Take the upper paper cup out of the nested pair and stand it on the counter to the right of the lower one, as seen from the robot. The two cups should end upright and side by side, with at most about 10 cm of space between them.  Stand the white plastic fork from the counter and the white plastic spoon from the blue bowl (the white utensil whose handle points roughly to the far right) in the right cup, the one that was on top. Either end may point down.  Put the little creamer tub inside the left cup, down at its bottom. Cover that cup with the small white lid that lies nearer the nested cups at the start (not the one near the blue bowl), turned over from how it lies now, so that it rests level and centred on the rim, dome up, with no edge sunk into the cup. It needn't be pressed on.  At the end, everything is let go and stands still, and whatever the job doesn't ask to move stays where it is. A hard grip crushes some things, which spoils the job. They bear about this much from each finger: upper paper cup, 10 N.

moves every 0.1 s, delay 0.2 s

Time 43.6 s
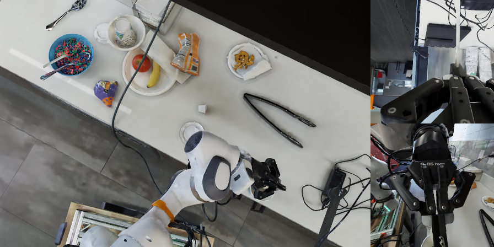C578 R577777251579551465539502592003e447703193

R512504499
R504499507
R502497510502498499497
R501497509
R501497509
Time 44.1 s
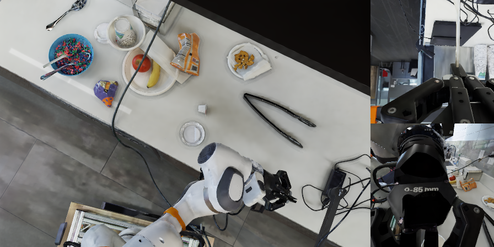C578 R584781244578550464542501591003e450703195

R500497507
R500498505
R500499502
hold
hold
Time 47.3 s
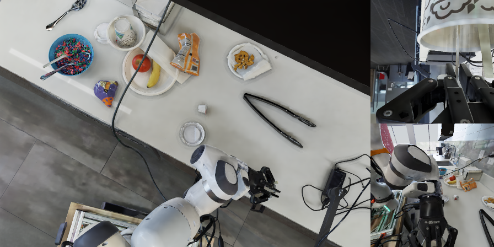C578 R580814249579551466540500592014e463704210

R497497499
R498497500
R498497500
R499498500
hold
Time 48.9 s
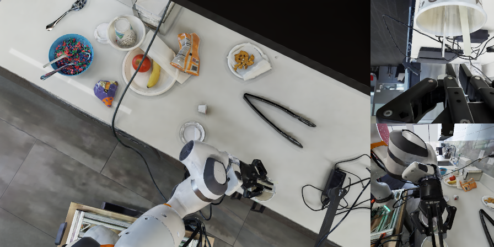C578 R572804256580553473530504595014e454703201

R461499548483468519532
R456503560482466521523
R452506570481463522514
R452506575481462522505
R455505577481462521500
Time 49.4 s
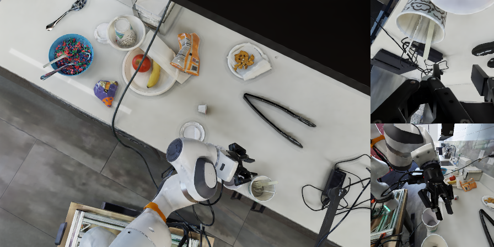C578 R557802273573568492487526596048e449703194

R457505579480462521500
R459508582480462521500
R460510584479462521500
R462515581478462521500
R463519579478462521500
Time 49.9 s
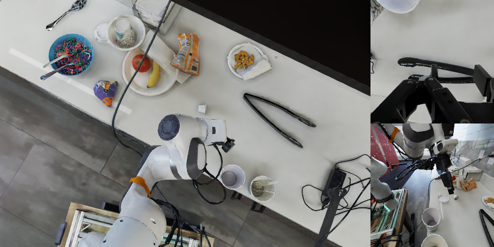C578 R536803300552585507436533570050e453703199

R471529567481468518500
R478537556484474514500
R486546542487481511500
R490552532489485509500
R492555525491488507500
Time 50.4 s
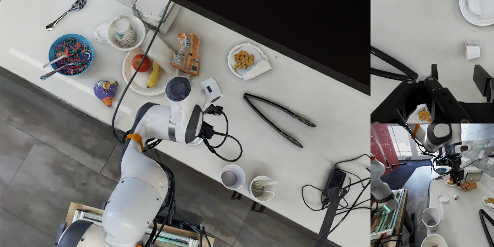C578 R522810323529596506408526530050e459705217

R493556522493490507500
R494553521495491506500
R495551520496492506500
R497536518497494505500
R499523515499497504500
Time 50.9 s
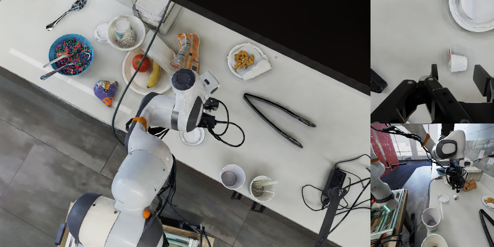C578 R519827328522598500404521516050e462709231

R500512513500498503500
R500506511
R500505510
R500505509
R500506508
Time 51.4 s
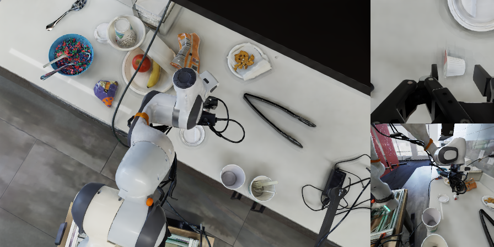C578 R519834330520598498403520511050e463712237

R501505506
R500504503
R500502501
hold
R499498499
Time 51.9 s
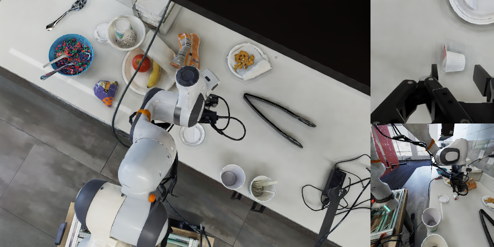C578 R519836332518598499402518510050e464713239

R499498499
R499498498
R499499498
R499499498
R499499498
R499499498
R499499498
R499499498
R499499498
R499499498
R499499498
R499499498
R499499498
R499499498
R499500498
R499500497
R499500498
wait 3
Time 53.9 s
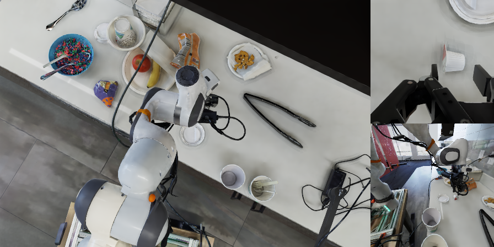C578 R519836332517598499402518510050e464713239

hold
R501509499500504500500
R502518498500509500500
R502522499500509500500
R503525501500507499500
R504522505501504499500
R505518507502503499500
R505512508502502499500
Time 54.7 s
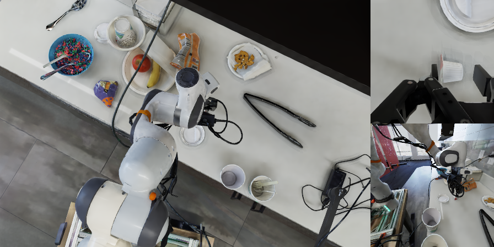C578 R518840330516599496403517515050e464714240

R505508508502502499500
R506505509503502499500
R506505509503502498500
R506505509503502498500
R505505508502502499500
R505505508502502499460
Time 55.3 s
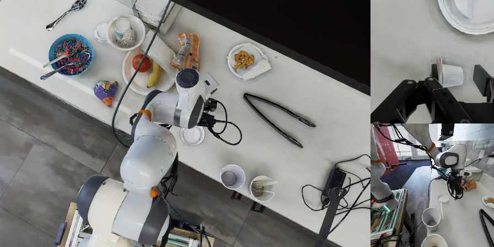C578 R518842330516599495403517516050e465715241

R505505507502501499460
R504504506501501499460
R502503505501501499464
R501501503500500499473
R500501502500500500474
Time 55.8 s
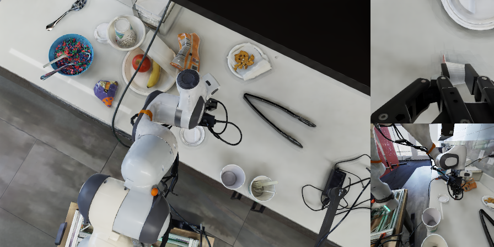C578 R519843331517598497403517517027e465715242

R500501502499500500474
R500501501499500500474
hold
hold
R500501498
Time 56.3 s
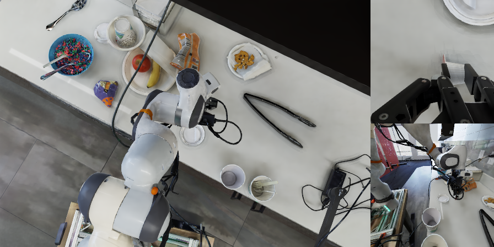C578 R519843332518598498403518518026e465716243

R500501497
R500501497
R500501497
R500501497
R500501497
R500501497
R500501497
R500501498
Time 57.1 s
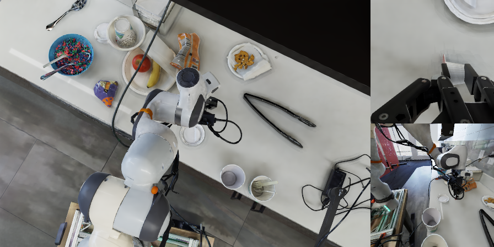C578 R519843332518598498403518518026e465716243

R499501498
R499501498
R499501498
R500486498
R500470497
R502449490501501501490
R505428485503503502490
R508413475504505504490
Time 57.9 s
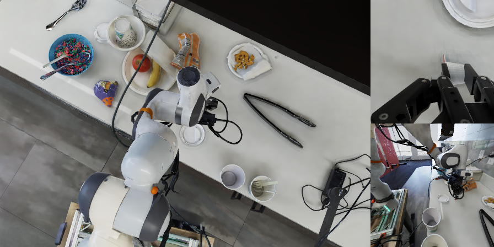C578 R519841331517598495403518518026e465715241

R510405466505507506490
R514414451506507507490
R517425440506507507490
R520449428506506507490
R520469419506505507490
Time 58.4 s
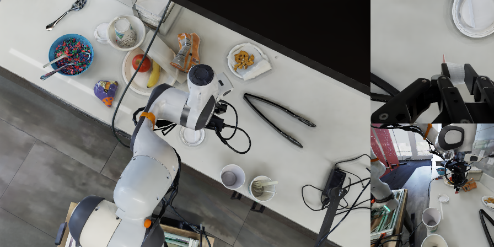C578 R525815320512599494405514529026e462708227

R520484414506505507490
R519491413506505506490
R517494418506504505490
R515495424506503505490
R511500437506501503490
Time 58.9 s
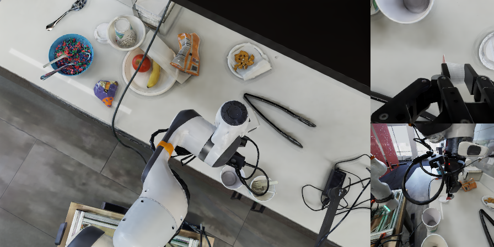C578 R537807291504600495409506540026e460704208

R509504448506499501490
R507509459505498500490
R507511466505497498490
R506507480505496497490
R504501490505496496490
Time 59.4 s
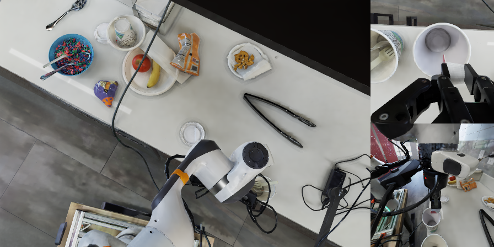C578 R542810268497600496411499545026e458703198

R503496498505496496490
R503493501505496495490
R503492502505496495490
R503492501504496495490
R501493500504497497490
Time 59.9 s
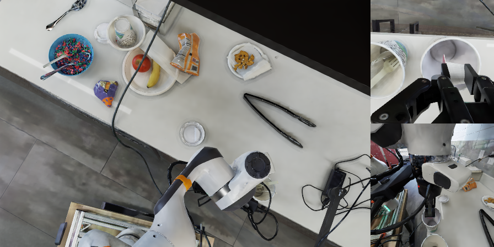C578 R543813264497600497410499545026e457703196

R500495499503498498490
R500497500
hold
hold
R501502501
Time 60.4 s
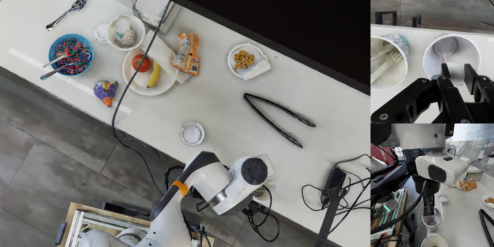C578 R543811263500600501409500542026e455703193

R501502501
R502501500
R502501500
R502501500
R502501501
R502501501
hold
R502500501
R502499501
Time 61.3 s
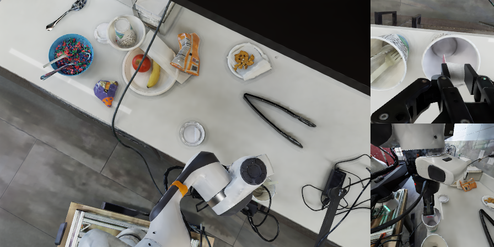C578 R543811263500600501409500542026e455703193

R502498501
R501498501
hold
hold
hold
hold
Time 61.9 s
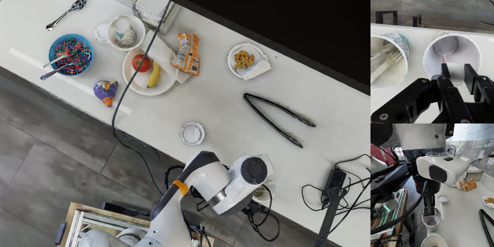C578 R544811264501600501409500542026e456703194

R498509500
R497517500
R498528501
R497537501
R497540500
R496539499
R497531499
R497524499
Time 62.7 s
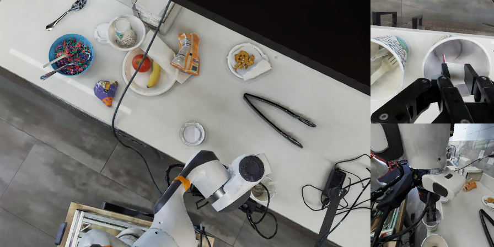C578 R544821264501600499409501542026e458703198

R497515500
R496510500
R496506500
R495504500
R495503500502499500514
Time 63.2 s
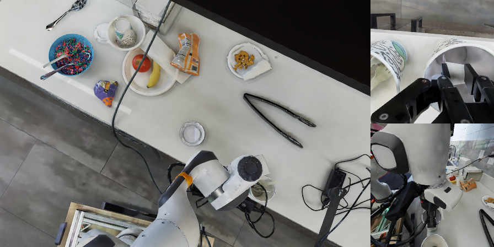C578 R544828264501600498409502542026e461703203

R495503500502499500506
R495503500502499500506
R495503500
R495502500
R496500500
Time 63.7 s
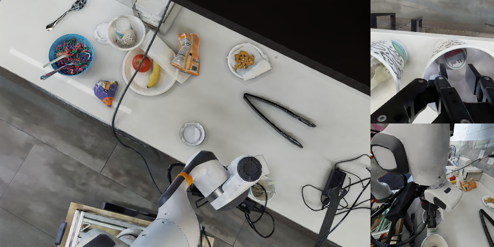C578 R544828264501600499409502542031e461703203

R496499501
R497497501
R497497501
R498497500
hold
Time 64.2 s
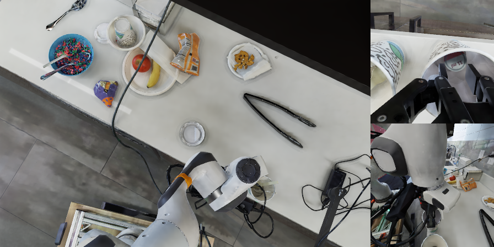C578 R543829264501600500409501542031e461703202

hold
hold
hold
hold
R501486500
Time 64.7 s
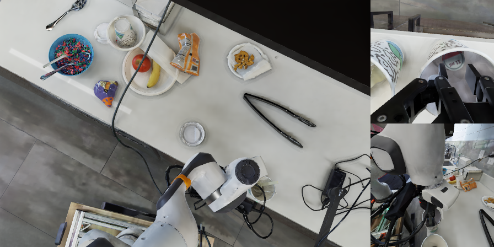C578 R543828264501600501409501542031e460703201

R501472500
R500456500
R500444500
R493439513500499505500
R485439526502499510500
R473453547505498520493
R466468563508495527493
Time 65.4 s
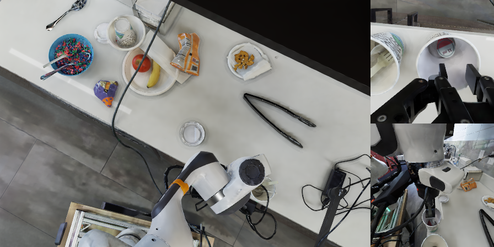C578 R542816265500600503409498541031e456703195

R466490567509494532495
R472508566508493533500
R484526554504494524500
R492537544500496514500
R496545532498497507500
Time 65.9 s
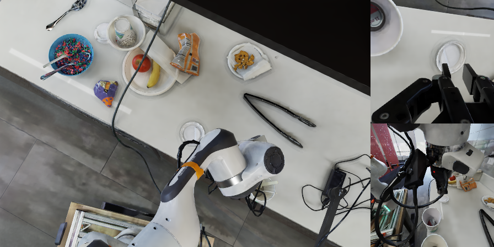C578 R525803287464591519415460533024e461704202

R496547525497498504500
R499548520498499503500
R501550519
R500553518499499501500
R499555518
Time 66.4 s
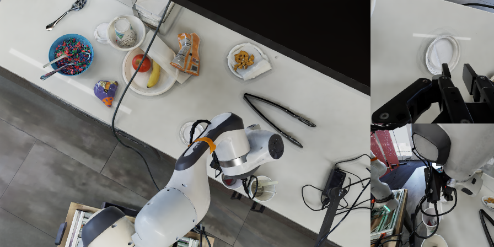C578 R521818297454587519419450530024e468707219

R498553516499499501500
R498550514
R500536510
R502523507
R503512505
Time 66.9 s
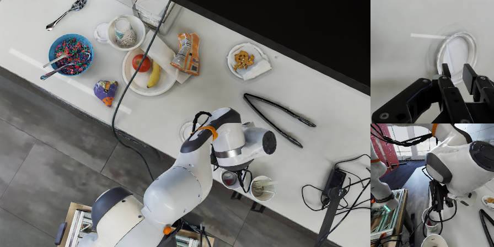C578 R519835302452586518419449529024e471711230

R504506505
R504504504
R504504503
R503504501
R501503500
